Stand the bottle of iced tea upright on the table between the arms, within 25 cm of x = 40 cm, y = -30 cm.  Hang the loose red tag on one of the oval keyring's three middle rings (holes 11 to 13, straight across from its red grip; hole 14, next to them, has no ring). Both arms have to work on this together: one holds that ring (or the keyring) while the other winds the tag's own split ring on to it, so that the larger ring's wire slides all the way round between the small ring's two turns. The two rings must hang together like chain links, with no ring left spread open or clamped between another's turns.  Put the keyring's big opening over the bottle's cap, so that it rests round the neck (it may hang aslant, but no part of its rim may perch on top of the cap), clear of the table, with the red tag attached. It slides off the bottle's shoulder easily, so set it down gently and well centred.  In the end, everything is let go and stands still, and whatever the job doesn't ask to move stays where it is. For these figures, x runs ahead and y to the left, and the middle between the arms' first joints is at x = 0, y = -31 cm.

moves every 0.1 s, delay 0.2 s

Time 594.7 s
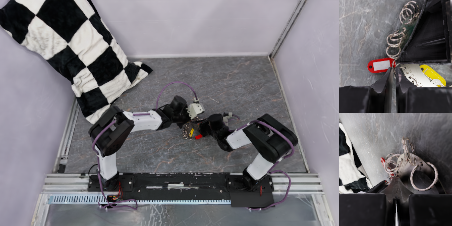C561 R521737368462558573525582448000 L516733368566566535536513408003

R505511496496501496500 L495501499
R505511496496501496500 L495501499
R505511496496501496500 L495501498
R505511495496501496500 L496501498
R505511496496501496500 L496500498
R505511496496501496500 L497500497
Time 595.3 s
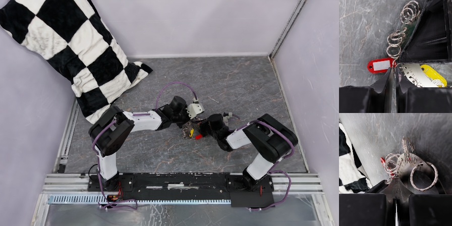C561 R521737368463558573525582448000 L516733368566566536537513408003

R506511496496501496500 L498500497
R505511496496501496500 L499501497
R505511496496501496500 L499502497
R505511495496501496500 L499503497
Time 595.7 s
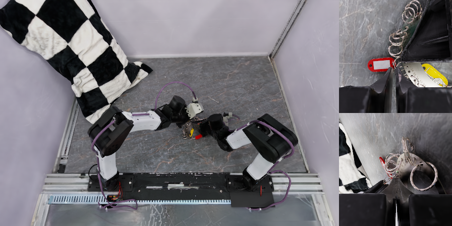C561 R521737368463558573525582448000 L515732369566565537537514408003

R505511496496501496500 L499503497
R505511496496501496500 L499503497501501498500
R506511496496501496500 L498503497503502494500
R505511496496501496500 L498503497505503490500
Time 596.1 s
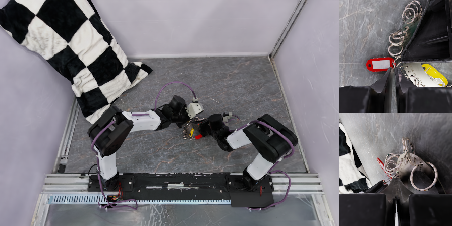C561 R521737368463558573525582448000 L515733369566565537537514408003

R505511496496501496500 L501500499507504485500
R505511495496501496500 L504499500508504483500
R506511496496501496500 L504500500508505482500
R506511496496501496500 L504501500508505482500
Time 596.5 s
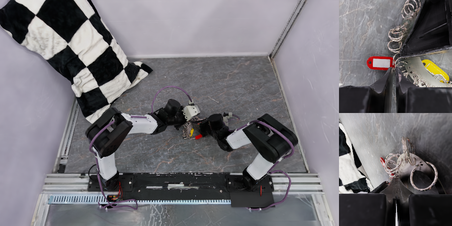C561 R521737368463558573525582448000 L514734368572558539538515409003

R505511496496501496500 L505502501508505482500
R505511495496501496500 L505504502507504483500
R505511495496501496500 L506503502507504483500
R506511496496501496500 L505503500504503488500
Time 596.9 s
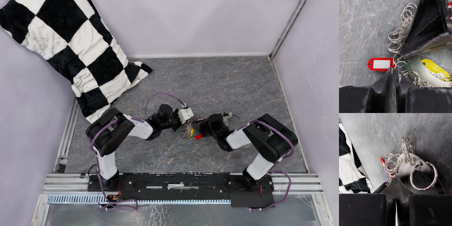C561 R521737368463558573525582448000 L513733367581543541537517409003

R506511496496501496500 L505503500502503492500
R505511496496501496500 L504503499500502495500
R505511495496501496500 L503504499499502497500
R505511496496501496500 L502506499
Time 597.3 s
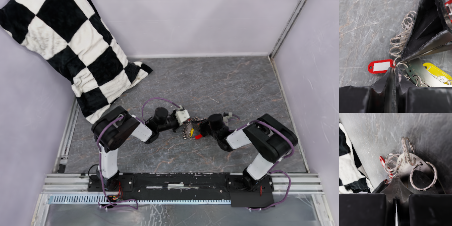C561 R521737368463558573525582448000 L514733368585532541537518409003

R506511496496501496500 L502507499
R505511496496501496500 L501507499
R505511496496501496500 L501505499
R505511495496501496500 L500505499
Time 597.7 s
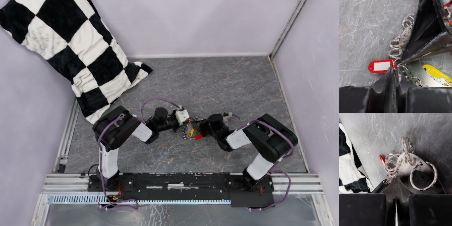C561 R521737368463558573525582448000 L514733368586530541537518409003

R506511496496501496500 L500505498
R505511496496501496500 L500505498
R506511496496501496500 L500505498
R505511495496501496500 L500504498
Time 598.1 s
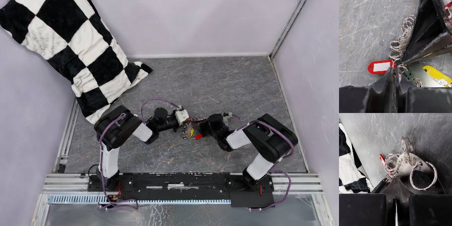C561 R521737368463558573525582448000 L515733368587529540537518409003

R505511496496501496500 L499505500501500502500
R505511496496501496500 L499505502503500503500
R506511496496501496500 L499505504506500504500
R505511496496501496500 L498505506507500505500
R505511495496501496500 L498504505507500505500
R504511495496500496500 L498504505505499504500
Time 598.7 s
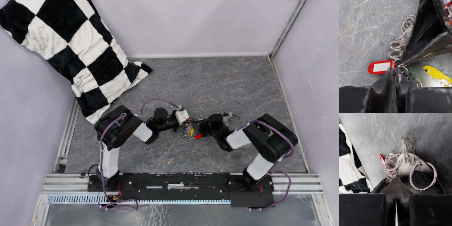C561 R521737368463558573525582448000 L515733368587528540536519409003

R505511495496501496500 L498504505504498504500
R505511496496501497500 L498504504503498503500
R505511495496501497500 L498504504503498503500
R505511496496501496500 L498504505503498503500
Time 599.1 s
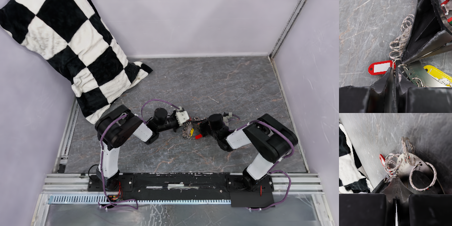C561 R521737368463558573525582448000 L515733368587528540534522409003

R505511495496500496500 L497504504502498503500
R505511495495500496500 L497504504501497503500
R505511495495500497500 L497504504500497503500
R504511494495500497500 L497504504500497502500
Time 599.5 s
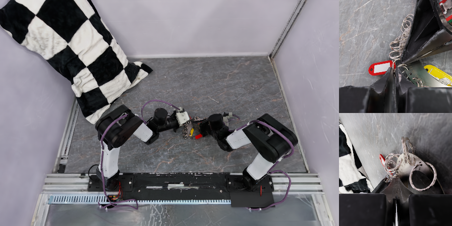C561 R521737368463557573524582448000 L515733369588528540534524409003

R504511494495500497500 L497504503
R504510494496500497500 L497503503
R504511494496500497500 L497503502
R504511494496500497500 L497503502
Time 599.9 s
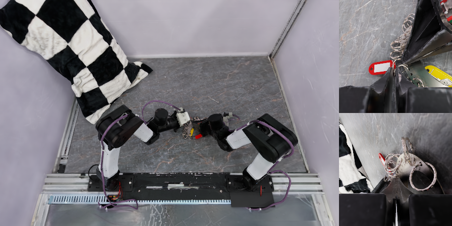C561 R521737368463557573524582448000 L515733369587528541534526410003

R504511494496500497500 L498502501
R504511494496500497500 L498502501
R504511494495500497500 L498502501
R504510494496500497500 L498502501
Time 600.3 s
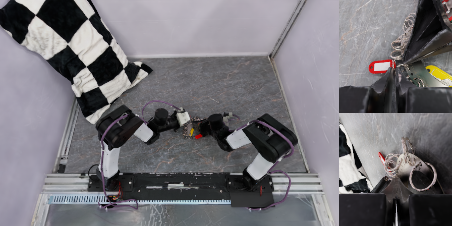C561 R521737368463557573524582448000 L515733369586528541535526410003

R504511494495500497500 L498502501
R504511494495500497500 L498502501
R504510494496500497500 L498502501
R504510494496500497500 L498502500
R504511494495500497500 L498502500
R504511494496500497500 L498502500
R504511494495500497500 L498502501497499504500
R504511494495500497500 L499502501495498507500
R504511494495500497500 L499502501492497511500
R504511493495500496500 L499502499491496514500
R504511494496500497500 L500501496490497515500
R504511493496500497500 L500501494490497516500
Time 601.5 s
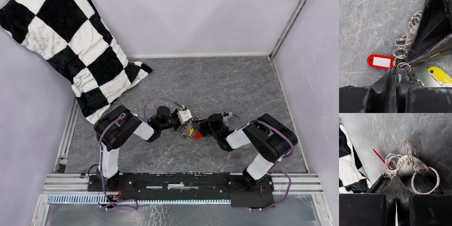C561 R521737368463557573524582448000 L515734371583535543536524410003

R504511494496500497500 L500501494489498516500
R504511494495500497500 L500501493489498516500
R504511494496500497500 L499501493489498516500
R504511494496500497500 L498501492489498516500
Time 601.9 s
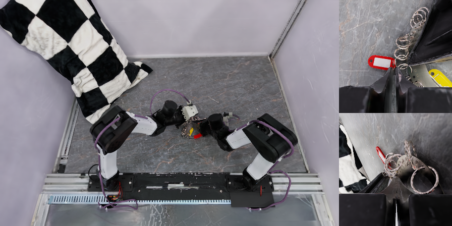C561 R521737368464557573524582448000 L516734372575551542537520409003

R503510493496500497500 L498501492489498515500
R504510494496500497500 L499502493489498515500
R504510494496500497500 L501501494491499513500
R505511494496500497500 L503501495492499511500
